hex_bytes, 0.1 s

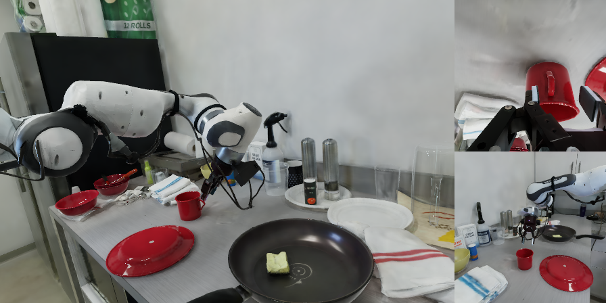R -111 348 869, -51 82 27, -46 1 -89, 47. Camera 441, -3 23 97, 99 12 0

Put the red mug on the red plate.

800800800800800800722
